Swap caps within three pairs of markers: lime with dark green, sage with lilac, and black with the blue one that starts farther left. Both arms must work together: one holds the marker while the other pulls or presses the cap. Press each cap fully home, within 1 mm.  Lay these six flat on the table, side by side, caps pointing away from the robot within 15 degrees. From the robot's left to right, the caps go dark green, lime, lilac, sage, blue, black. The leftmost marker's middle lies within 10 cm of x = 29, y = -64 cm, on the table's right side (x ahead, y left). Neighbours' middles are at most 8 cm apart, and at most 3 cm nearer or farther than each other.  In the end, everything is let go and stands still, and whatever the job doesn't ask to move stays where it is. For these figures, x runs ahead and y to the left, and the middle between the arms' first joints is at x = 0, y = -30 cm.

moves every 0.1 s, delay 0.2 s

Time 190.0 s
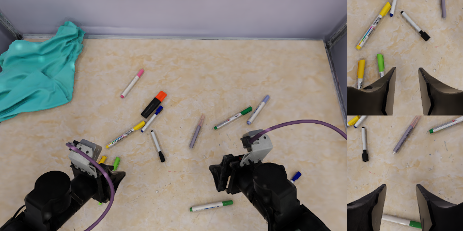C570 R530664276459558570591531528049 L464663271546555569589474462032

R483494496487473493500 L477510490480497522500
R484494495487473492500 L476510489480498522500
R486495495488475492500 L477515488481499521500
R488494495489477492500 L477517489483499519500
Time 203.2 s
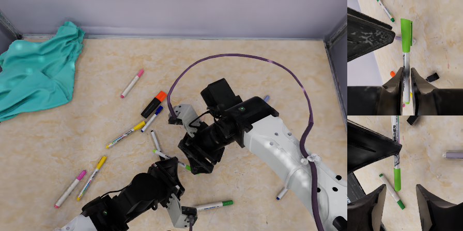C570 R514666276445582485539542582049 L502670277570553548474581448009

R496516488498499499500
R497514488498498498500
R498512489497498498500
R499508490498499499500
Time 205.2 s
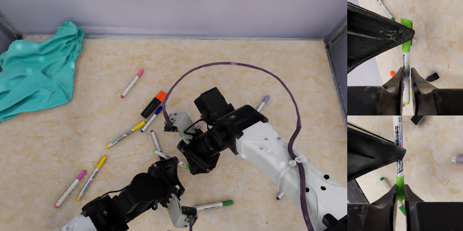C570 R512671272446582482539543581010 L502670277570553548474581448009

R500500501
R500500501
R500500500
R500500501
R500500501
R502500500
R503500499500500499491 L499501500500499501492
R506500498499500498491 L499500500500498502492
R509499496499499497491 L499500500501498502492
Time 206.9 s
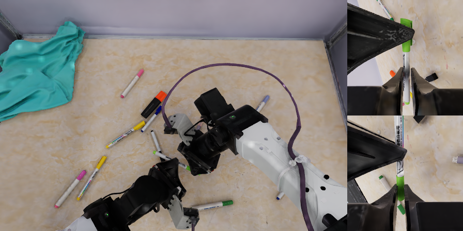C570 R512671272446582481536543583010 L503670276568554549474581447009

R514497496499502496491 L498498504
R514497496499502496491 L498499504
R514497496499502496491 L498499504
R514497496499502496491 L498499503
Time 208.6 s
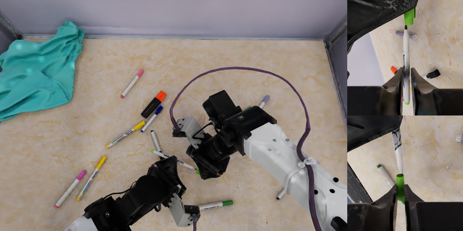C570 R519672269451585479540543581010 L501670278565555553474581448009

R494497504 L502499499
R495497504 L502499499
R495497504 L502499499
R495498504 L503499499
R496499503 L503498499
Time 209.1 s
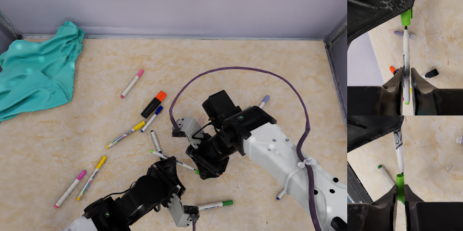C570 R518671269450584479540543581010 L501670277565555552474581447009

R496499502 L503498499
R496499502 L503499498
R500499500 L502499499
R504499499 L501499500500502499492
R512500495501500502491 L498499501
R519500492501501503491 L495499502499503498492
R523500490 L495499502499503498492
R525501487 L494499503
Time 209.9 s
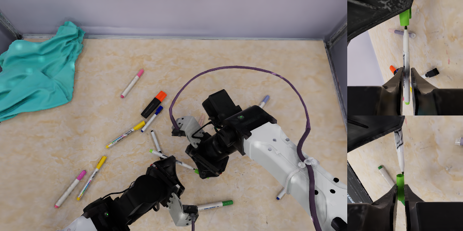C570 R518671270449584480539543581010 L500670278566555552474581448009

R524502489501503498491 L493499502498498501492
R523506489500505495491 L490500503497494502492
R525507487499512492491 L485499502494485504492
R527506489498519490491 L482498500491478505492
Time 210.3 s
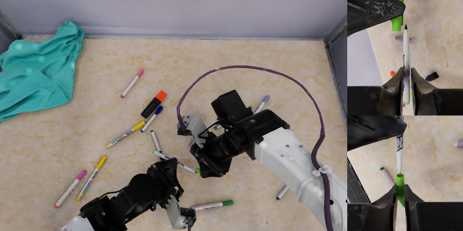C570 R518668270442580483536543583010 L502670276570553547474581448009

R529506490498525489491 L479497499488472506492
R530506494499529488491 L478494501488468506492
R531510496498532486491 L473495502487465506492
R531513497498534485491 L469499501486464507492
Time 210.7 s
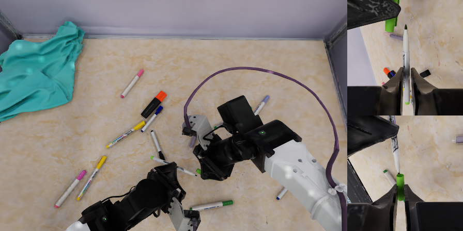C570 R518666269439579493545541579010 L502669273565558549478576439009

R531515499498535485491 L467501499485463507492
R532517498498536484491 L466500498486463507492
R532517499498536484491 L467501497486463506492
R531517499498536484491 L467504495486464506492
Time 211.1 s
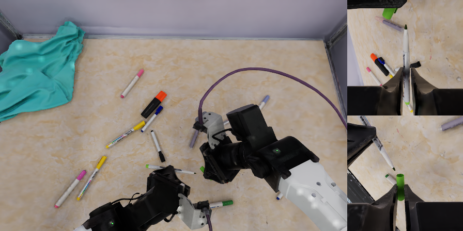C570 R520664270441580508563540567010 L500667271554566553491567426009

R530519499498536484491 L466508494486464506492
R531520499498536484491 L466510494486464506492
R533521499498537483491 L467509493486465505492
R534520499498537483491 L468507493487465504492
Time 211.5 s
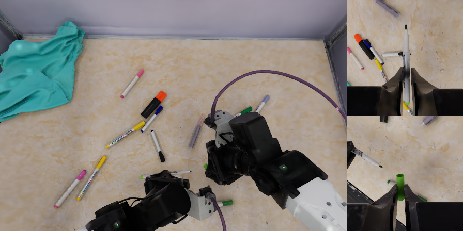C570 R522663271450583525582536545010 L496665267539574554515553417009

R535520500498537483491 L469505493488465503492
R536520500498537483491 L469504494489466502492
R537521500497538482491 L469505494489466502492
R539520499497538482491 L470504495490466502492
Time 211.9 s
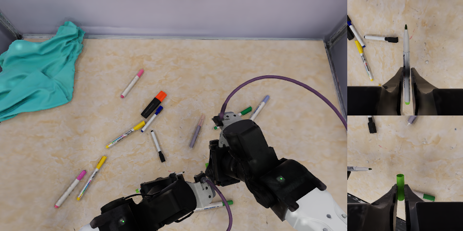C570 R523663272461585536592533521010 L493666263529582550538538416009

R540520498496538481491 L471505495490466500492
R542519497496538480491 L472506496490466499492
R542519498495538480491 L471509495490466498492
R541517499496537480491 L472509494491466497492
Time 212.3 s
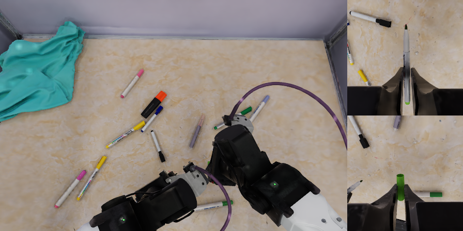C570 R524664273476587542595529494010 L490666259521586546560526424009

R541516500496537480491 L473511493492467496492
R542516499496537479491 L472514492492467496492
R543517498495537479491 L470520492493468496492
R544517498495536479491 L472523493494468495492
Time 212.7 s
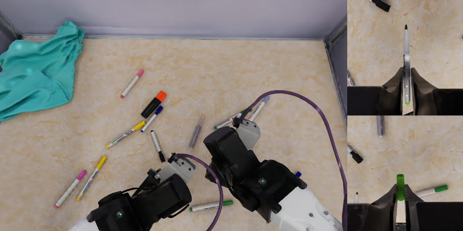C570 R525666273492590542591524466010 L488669256518589541579512440009

R545519496495535478491 L475526496496472495492
R545520495495535478491 L480527500498476496492
R545524494494534478491 L485526505501482498492
R546526494494533478491 L489525508502487500492
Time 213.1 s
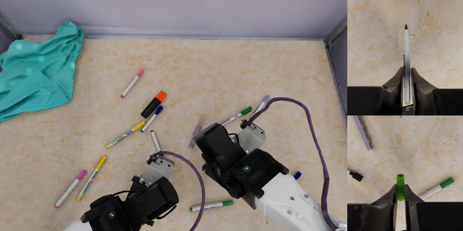C570 R527669275507593536578517440010 L483677252515592536591501460009

R545528494495529479491 L490523510503490502492
R545529494496525479491 L489523510503492504492
R544520494498517480491 L486519510502493506492
R542519495499512481491 L484515509502493507492
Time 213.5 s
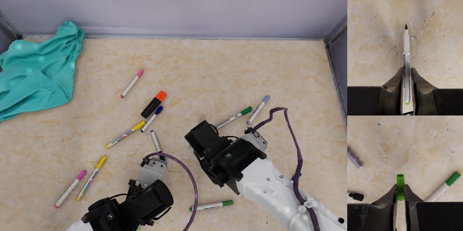C570 R527676275519595526560509421010 L483682251518591537594495467009

R541517494499507481491 L483511508502494507492
R541520493499505481491 L482511508502494508492
R543520492498504481491 L480511506501494509492
R543520491498503481491 L480511506501494509492
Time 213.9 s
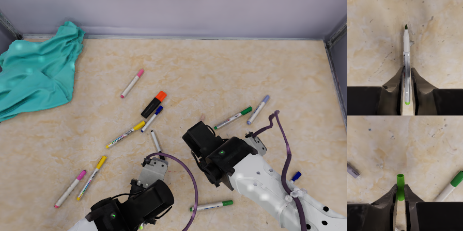C570 R527680275522595522552508415010 L484685252519590538594493468009

R544520490498503481491 L480510506501494509492
R545522489498503480491 L480510506501494509492
R545522489497503480491 L479510506501494509492
R545521489497503480491 L480509505501494509492
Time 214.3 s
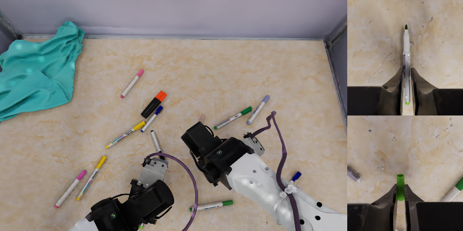C570 R527682276522595523552509415010 L485685252520590538594493468009

R545519489498502480491 L483505504502495508492
R545517488498502480491 L487502503502497506492
R546514488498502480491 L489502502501498506492
R546512489498502480491 L492502500500499504492
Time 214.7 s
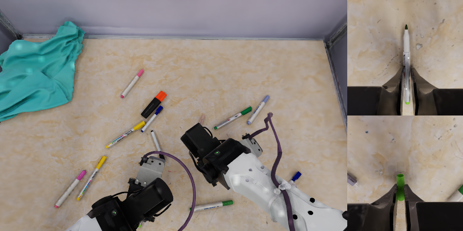C570 R527685276522595523551509415010 L482687253515591539596497472009

R546512488497502480491 L494502499500500503492
R546512487497502480491 L495501500
R546512487497502480491 L496501500
R543510489498502481491 L496501500
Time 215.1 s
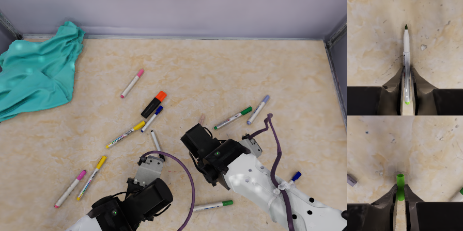C570 R527685276522595523551509415010 L481687253513591540596498473009

R534505494499501484491 L496501500
R528503495499501486491 L497501499
R527503495499501487491 L497501499
R525503495499500488491 L497501499
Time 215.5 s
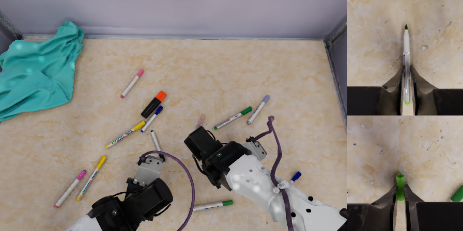C570 R531687274527594522550505414010 L481687254512591541596499473009

R500500500500500500491 L500500500500500500492
R500500500
hold
hold
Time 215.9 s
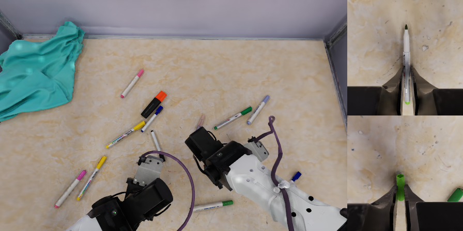C570 R533687274530593522550504414010 L481687254512591541596500473009

R500495500 L500495500
R500490500 L500489500
R502479500500500499491 L500479500
R503468499 L502468500
R505467502501500497491 L507470500500501497492
R506468507504500496491 L514473504502502493492
R506482509506500496491 L516488505503502492492
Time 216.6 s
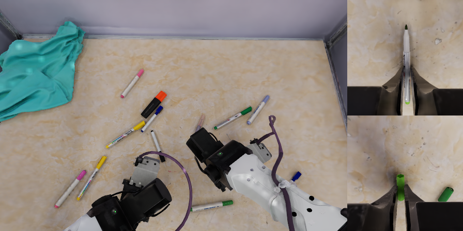C570 R536686271534593517550497413010 L476685252504592538596506474009

R507495510506499496491 L516501505502502492492
R504504512507499498491 L517506505503502491492
R502511511506500499491 L516511505503502492492
R499511511506499499491 L517508505502502492492
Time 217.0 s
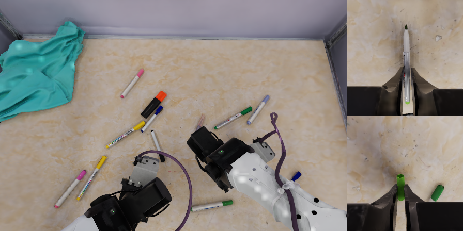C570 R538684271537592515550494413010 L476684252504593538596507474009

R496509513507499500491 L519503506503502491492
R495503514507499501491 L519502506503502491492
R496503512506499500491 L519502506502502491492
R496503512507499500491 L518502505502501492492
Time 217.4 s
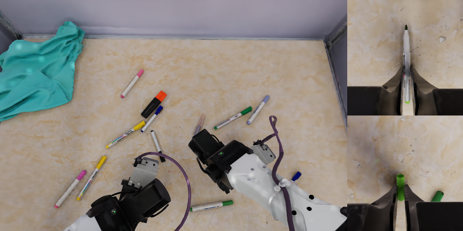C570 R539687270538591515549493413010 L475687252504592538596507474009

R496503512507499500491 L517501504502501492492
R497502512506499500518 L517500504502501492518
R497501512506499500518 L517499504501501492518
R496500512506499500517 L517496504501501492516
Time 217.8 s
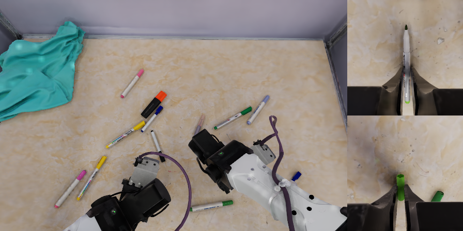C570 R539687270538591515549493413011 L476687252504592539596507473009

R494499515507499501500 L518495502500501491500
R494493515508499501500 L519485501500502491500
R493487515508499501500 L518475501500502492500
R494472519508499501500 L520462503501505493500
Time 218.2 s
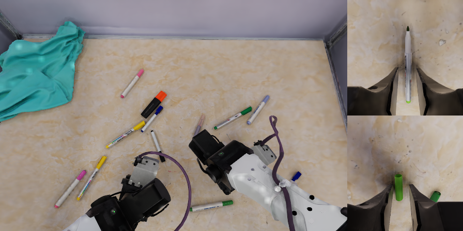C570 R540687269539591514550492414027 L475686253503592540596508474025

R494458522508499502500 L523450505502508494500
R496449533508499502505 L526450508504513495523
R500445541508500502505 L524455507504517497523
R504450540507499501500 L520466505504518499516
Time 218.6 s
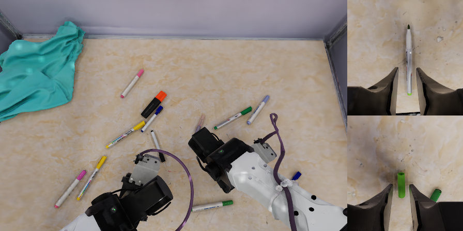C570 R539684271539591515549493413028 L476681254502592539595510472028

R508461541505498499500 L520472505504520501500
R509472543503496498500 L522475506505520501500
R510480547502496497500 L524477507506521501500
R507484538502496498500 L522482506505517499500
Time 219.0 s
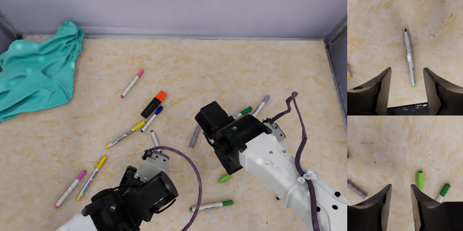C570 R540672283536591518547498412032 L477673255503592540590515460048

R507486539503496498500 L522484506505517499500
R507488541504495498500 L523484507506517499500
R508489551505496499500 L525483508507519499500
R506490543505496499500 L525484507506516497500
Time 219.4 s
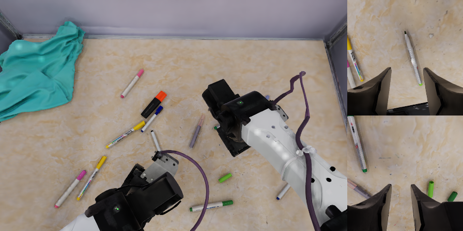C570 R543671293537591515547496412032 L478671256502591541582522448048

R506495542505496499500 L526484508507517497500
R505498542505496499500 L528484510508519497500
R504500545505497499500 L530484511508520497500
R505503543505497499500 L533484513510523497500
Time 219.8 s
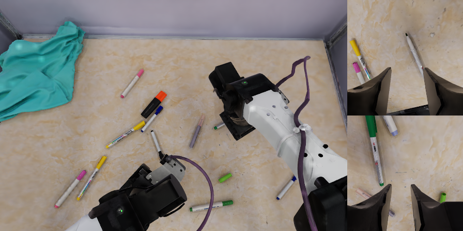C570 R546673304538591515547495412032 L478671257502590543573528438048

R504503536505497499500 L535484514512525497500
R500496526506497500500 L537484515513528497500
R497489521507497500500 L536486515514530498500
R496485519508497500500 L534488514514530498500
